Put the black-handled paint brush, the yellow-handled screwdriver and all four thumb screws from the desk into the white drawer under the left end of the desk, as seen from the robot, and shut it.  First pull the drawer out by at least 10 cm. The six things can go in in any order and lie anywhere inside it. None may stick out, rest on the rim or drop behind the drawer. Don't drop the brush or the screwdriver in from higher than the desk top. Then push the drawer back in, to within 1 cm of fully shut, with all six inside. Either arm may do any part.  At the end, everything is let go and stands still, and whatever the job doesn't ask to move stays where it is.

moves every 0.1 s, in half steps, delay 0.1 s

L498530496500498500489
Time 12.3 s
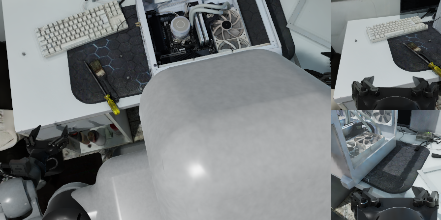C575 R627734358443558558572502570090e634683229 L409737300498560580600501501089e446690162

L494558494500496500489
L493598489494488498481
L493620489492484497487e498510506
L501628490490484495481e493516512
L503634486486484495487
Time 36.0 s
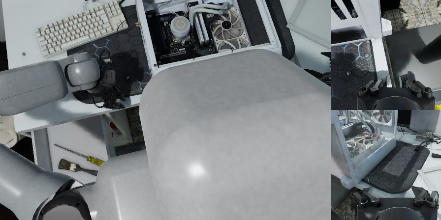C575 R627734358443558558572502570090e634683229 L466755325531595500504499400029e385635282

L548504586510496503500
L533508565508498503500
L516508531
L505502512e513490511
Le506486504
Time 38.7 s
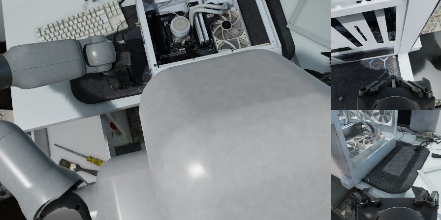C575 R627734358443558558572502570090e634683229 L474753341531595508506506400010e398626297

L500502494
hold
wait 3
L471500486498498502491
L440502471496496504491
L403502455493494508491
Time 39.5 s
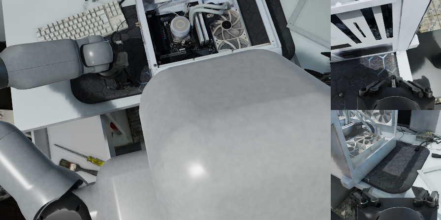C575 R627734358443558558572502570090e634683229 L470753339530595507507505400010e397623294

L386500443493494510491e461466437
L381500435493492510491e459466427
L381502429491492509491
L390508419491492507491
L394512418491492507491
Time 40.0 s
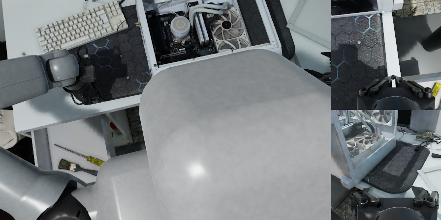C575 R627734358443558558572502570090e634683229 L442753324522598502512500401010e387617278

L421526408489492507491
L443538407489492507491
L475566404492494505491
L495586407494496504491
L504608418492498499491
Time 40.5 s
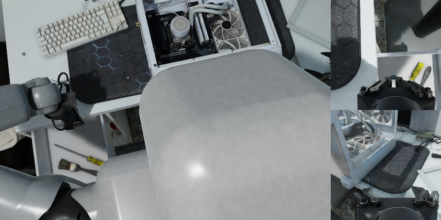C575 R627734358443558558572502570090e634683229 L426764302516599497518495402010e380621266

L499620438494496500491
L491624463498496502491
L490618475500496502491
L489618487
L491618491502496502491
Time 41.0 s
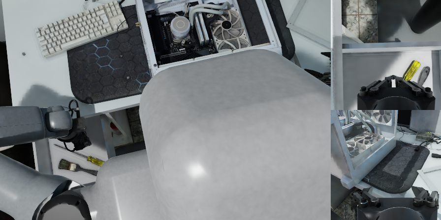C575 R627734358443558558572502570090e634683229 L426793290516599496520492402010e380640275

L492598497
L492578497
L494546504500500502517
L494522504500500502517
L498506504500498500514
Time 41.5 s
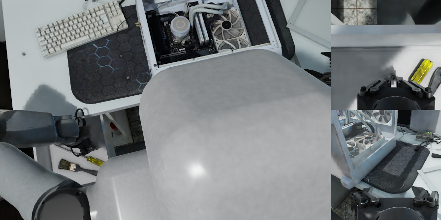C575 R627734358443558558572502570090e634683229 L425812289515599496522493403017e384656281

L498502504e507496513
Le507496513
L496500502
hold
hold
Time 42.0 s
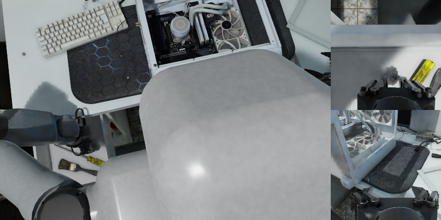C575 R627734358443558558572502570090e634683229 L425812289515599496522493403025e385655283

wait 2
L504466500
L508432501
L524398506502498498500
L536382505500496498500
L551374516500496496500
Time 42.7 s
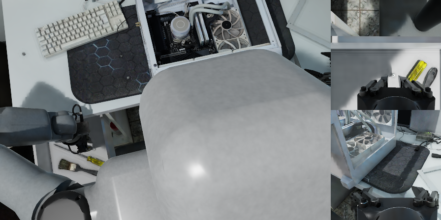C575 R627734358443558558572502570090e634683229 L426798290514599497524494403025e382645279

L556376524502498494500
L559384539503500492500
L559390549503502492500
L561398573505502492500e525430518
L564406585507502492500e538432533
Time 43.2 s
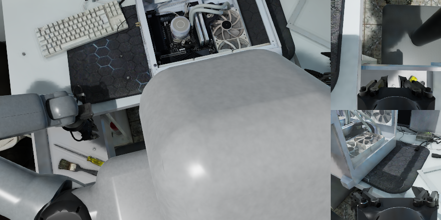C575 R627734358443558558572502570090e634683229 L440769299519598498526493404025e381627273

L559428601508502495500
L554446608508502495500
L549470624510498497500
L550488632512494499500e557494574
L548502634512494501500e564500581
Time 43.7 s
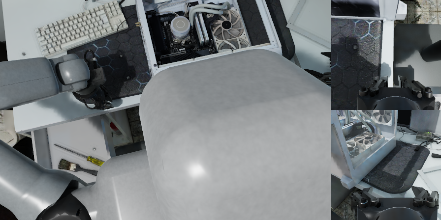C575 R627734358443558558572502570090e634683229 L454755325524597504526498404025e391619284

L544506634514494501500
L534506607510494499500
L526504578506494498500
L513502541e530494524
L505500514e521488514
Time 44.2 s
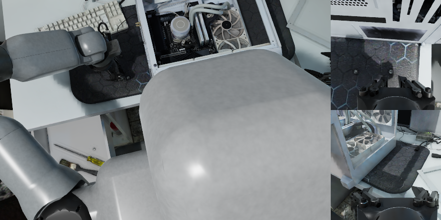C575 R627734358443558558572502570090e634683229 L463756351524596513531505405025e402621299

L496500502
hold
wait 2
L502520502
L506540504
L506544498
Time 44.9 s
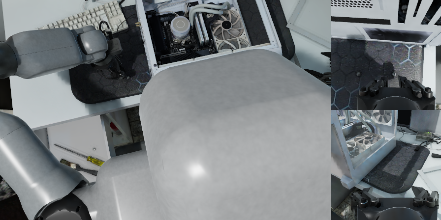C575 R627734358443558558572502570090e634683229 L464758352524596514532506405025e405621301

L506536500e524510522
L506526502e527502520
L502522500
L498512500500500502475
L500506498500500500475
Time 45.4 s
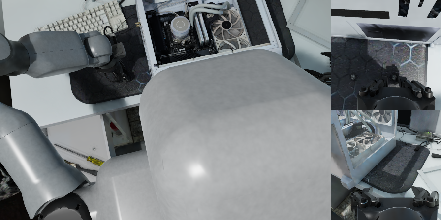C575 R627734358443558558572502570090e634683229 L465765353524596513531506405021e409624305

L500502498500500500485
L498502498500500500492
L498502498500500500492
L498502498500500500491
L492474495
L487446491
L484430495
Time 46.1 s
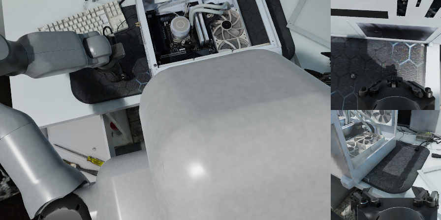C575 R627734358443558558572502570090e634683229 L464763352524596514531506405010e408622304

L487434491e498442472
L492462493e503462486
L496488498
L502500496
hold
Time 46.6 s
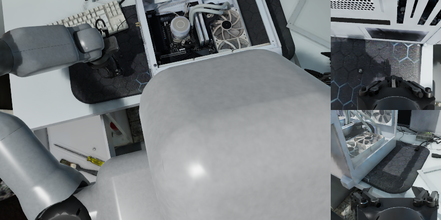C575 R627734358443558558572502570090e634683229 L462752351523596514532506405010e406613299

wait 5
L478502478498500502491
L455502456496498504492
L427504428492496505491
L414502411492494505492
L409504401490494505491
